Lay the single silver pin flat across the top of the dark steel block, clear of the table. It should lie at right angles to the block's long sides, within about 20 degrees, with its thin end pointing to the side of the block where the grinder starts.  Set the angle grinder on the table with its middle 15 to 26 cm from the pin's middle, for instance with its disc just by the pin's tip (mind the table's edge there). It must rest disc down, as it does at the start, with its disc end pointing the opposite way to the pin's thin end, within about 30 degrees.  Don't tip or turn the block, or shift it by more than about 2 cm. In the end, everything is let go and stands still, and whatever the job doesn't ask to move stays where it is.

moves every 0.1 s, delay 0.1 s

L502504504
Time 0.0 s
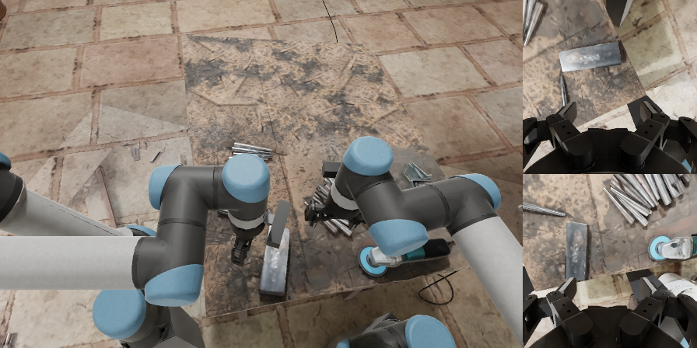C558 R546677325499600500600501497085 L495676314499600501472500404085

L508516514
L514533530
L516552546
L511566561500499500500
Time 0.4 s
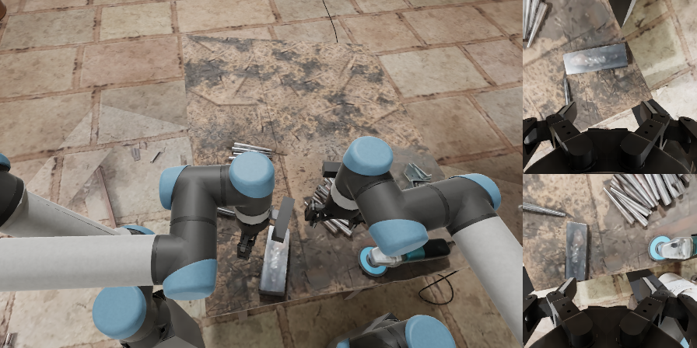C558 R546677325499600500600501497085 L498683321500600501472501404085

L501577571
L487583576
L474584574499499501500
L463579566
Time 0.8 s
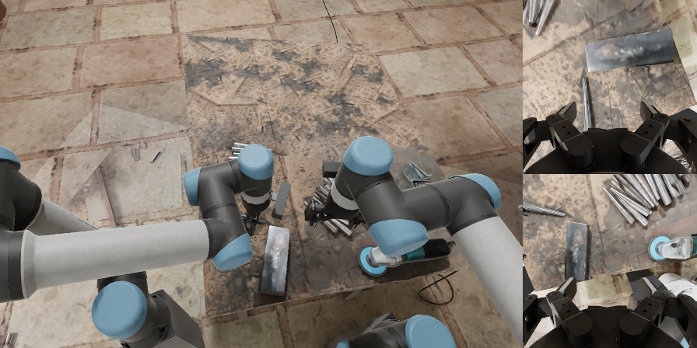C558 R546677325499600500600501497085 L498709346501600501473501404085

L458569554
L461554539
L472535523
L485517509
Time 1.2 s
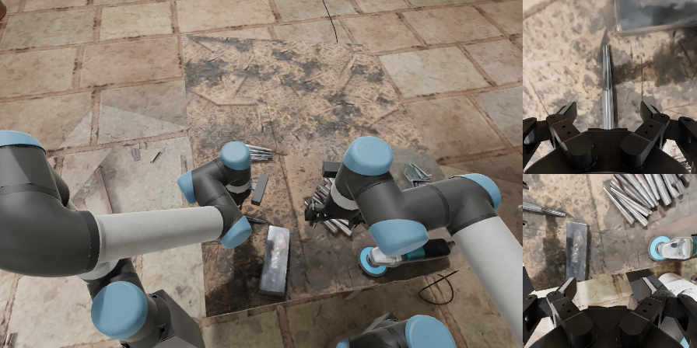C558 R546677325499600500600501497085 L485731365501600500473501404085

L494506500
L496503498
L497503498
L497503498
L497502498
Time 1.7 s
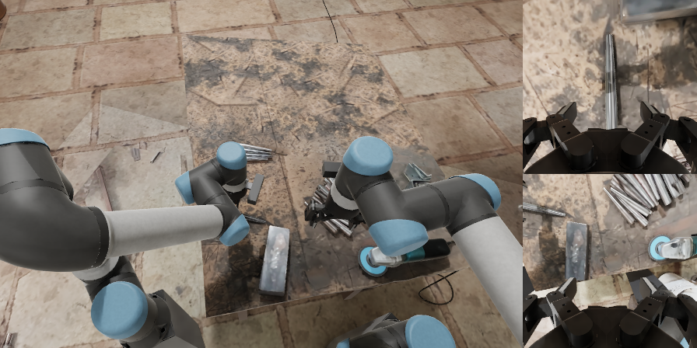C558 R546677325499600500600501497085 L483734366501600500473500404085

L498502499
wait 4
R503502502500502500500
R512508509500507500500
R525516517500514500500
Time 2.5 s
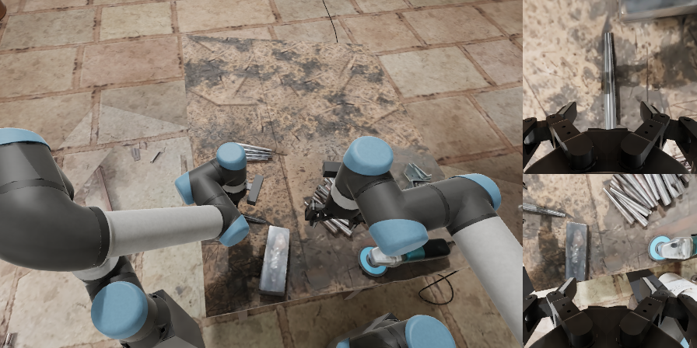C558 R547678326499600500600501496085 L483734366500600500473500404085

R540525524500522500500
R553532527500528500500
R565538526500533500500
R573541522500536500500
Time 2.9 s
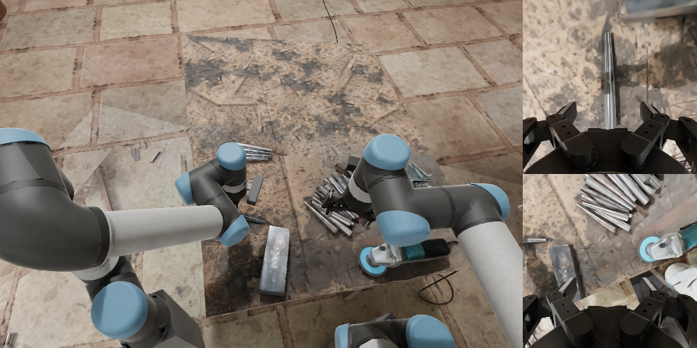C558 R561686334499600500595501469085 L483734366500600500473500404085

R579544515499539500500
R580545506499540500500
R579545497499540500500
R574543489500539499500
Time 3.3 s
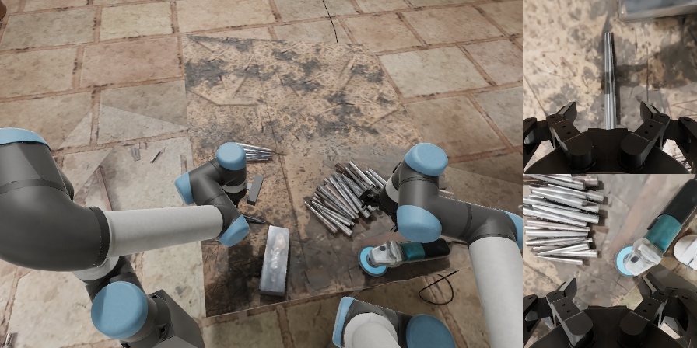C558 R589702340499600500570500428085 L483734366500600500473500404085

R566539483500536499500
R556535479500532500500
R544529479500527500500
R532523482500521500500
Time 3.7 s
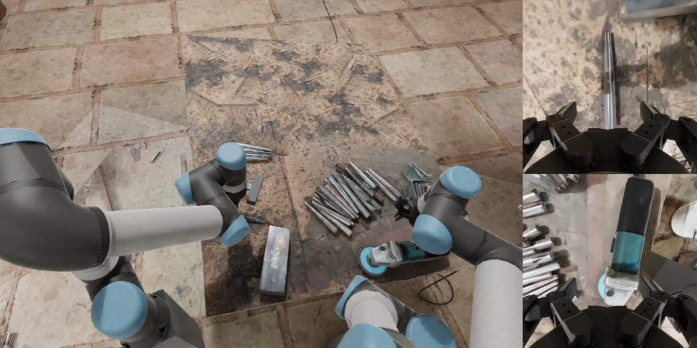C558 R612715335500600500533500405085 L483734366500600500473500404085

R519514488499513500500
R508507494499506500500
R501502498
R499501499
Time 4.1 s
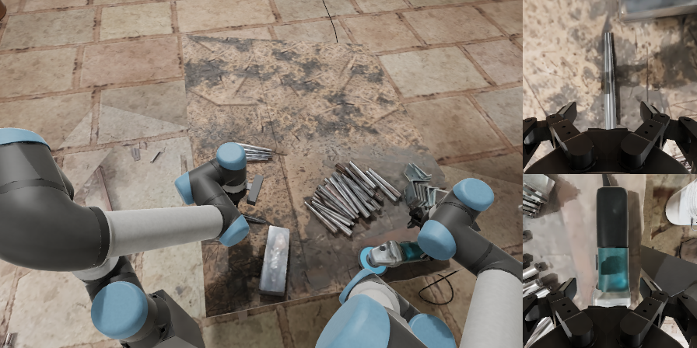C558 R619719332500600500518500402085 L483734366500600500473500404085

R500501498
hold
hold
hold
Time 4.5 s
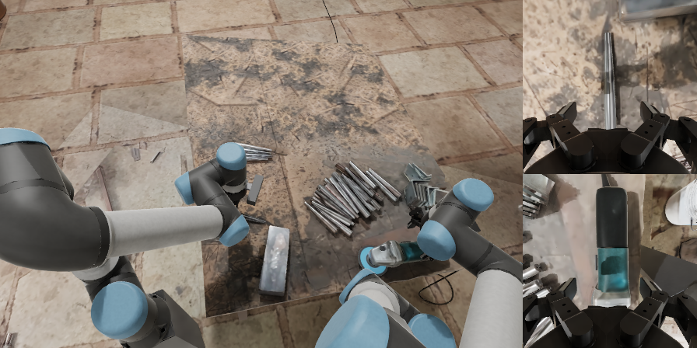C558 R619720332500600500517500402085 L483734366500600500473500404085

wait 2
R501506499 L500503500500499500464
R502512499500499500500 L500507499500498500464
R503517498 L501510499500498500466
R503517499500498500500 L501511499500499500481
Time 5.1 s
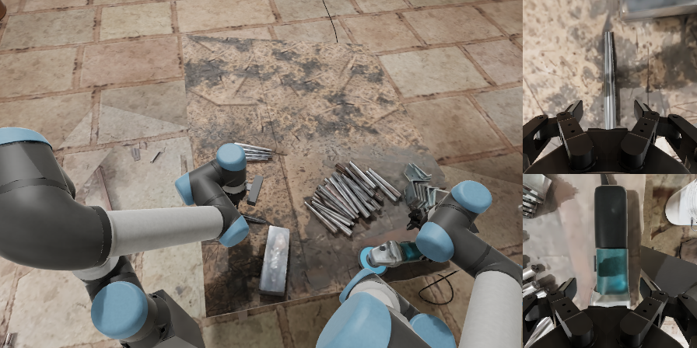C558 R620722331500600500518500402085 L483736366500600500475500403061

R503516499 L502511499500499500495
R502515499 L502511498
R502512499 L502508499
R501511500 L502507499
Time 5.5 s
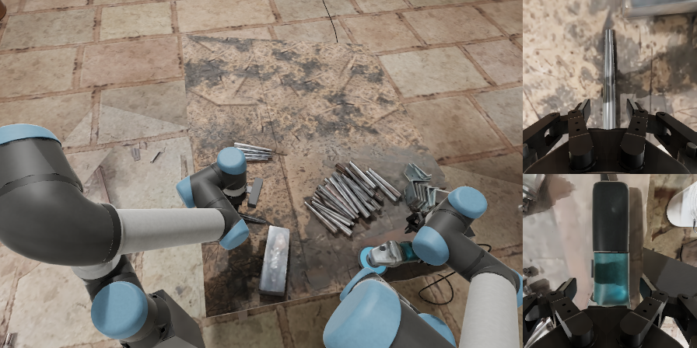C558 R620728331500600500519500402085 L483739365500600500476500403049

R501511500 L502506499
R500511500 L501507499
R500510500 L501506499
R500509500 L501506499
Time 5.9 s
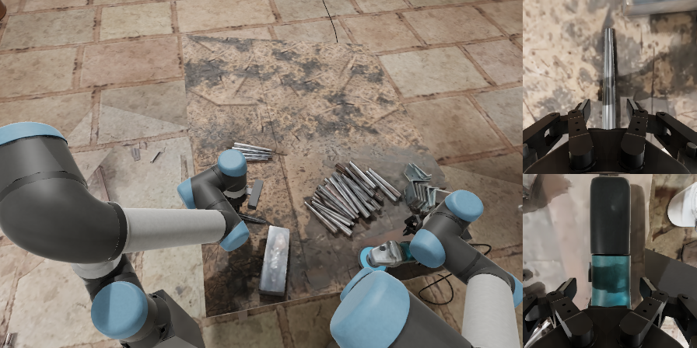C558 R621731331500600500519500402085 L483741365500600500476500403049

R500507500 L501504499
R500506500 L501504499
R501506500 L502503500
R500507500 L502504500
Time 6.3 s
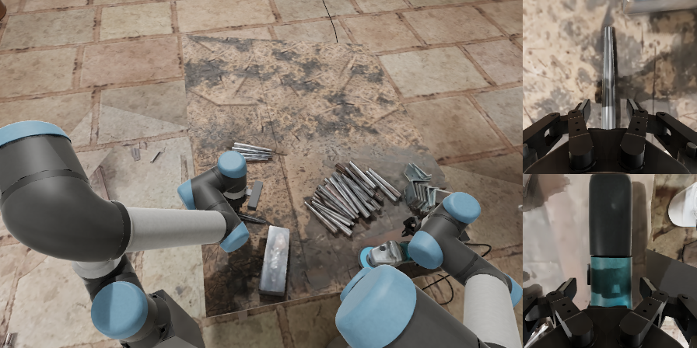C558 R621734331500600500519500402085 L483743365500600500476500403049

R500506500 L502503500
R500505500 L502502499
R500505500 L501502499
R500505500 L501502499
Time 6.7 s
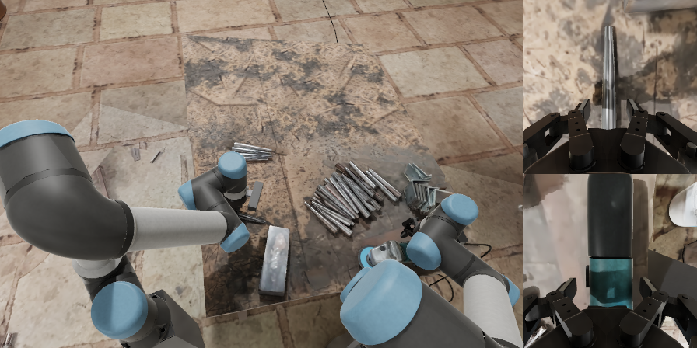C558 R621736331500600500519500402085 L483744365500600500476500403049

R500504500 L501502500
R500504500 L502502500
R500503501 L501502500
R500503501 L501502500
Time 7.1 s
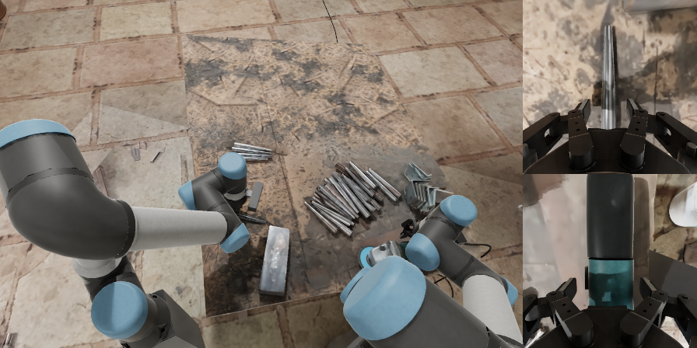C558 R621737331500600500519500402085 L483744365500600500476500403049

R500502500
R501502500 L501502500
R501503500 L501502500
R501503501 L501502500
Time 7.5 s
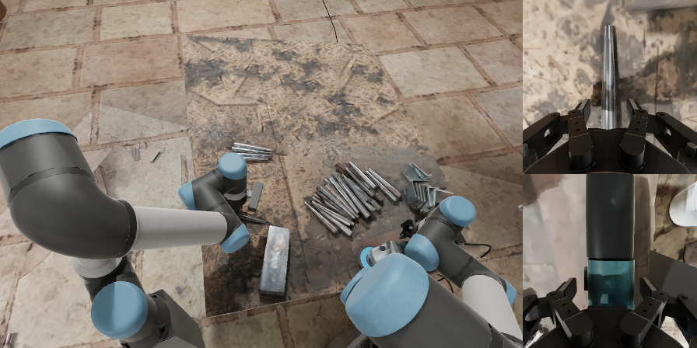C558 R621738331500600500519500402085 L483745365500600500476500403049

R500503500 L501502499
R500503500 L501502499
R500503500 L501502500
R500502501500499500487
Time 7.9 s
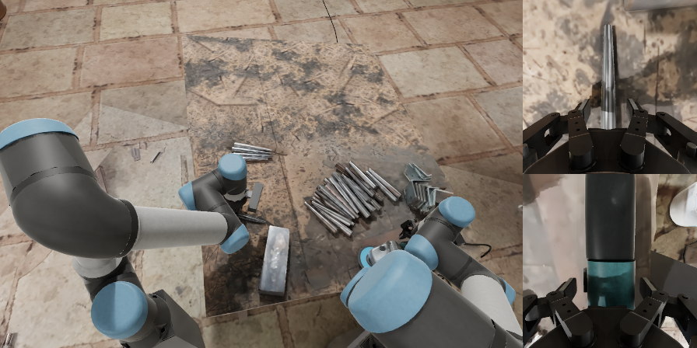C558 R621739331500600500519500402085 L483746365500600500476500403049

R500500500500499500487
R500500500500500500483 L501500500500500500460
R500499500500500500495 L501500500500500500460
R500500501500500500490 L501500500500500500460
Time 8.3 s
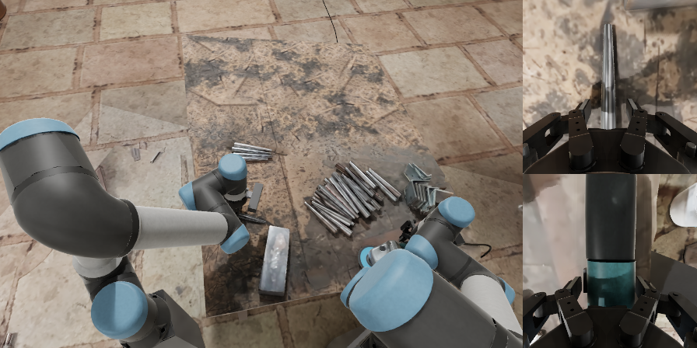C558 R621739331500600500520500402069 L483746365500600500476500403041

R500499500500500500495 L501500500500500500467
R501499501501500500490 L501500500500500500480
R501498500500500500494 L501500500500500500480
R501499501500500500460 L501500500500500500480
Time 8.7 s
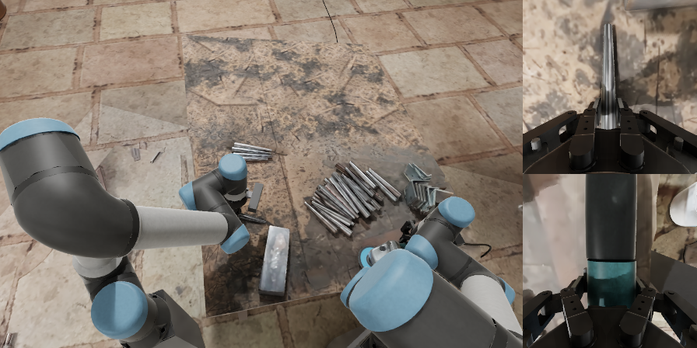C558 R620739330500600500520500402062 L483746365500600500476500403020

R501498501500500500460
R501498502501500500460
R501498501
hold
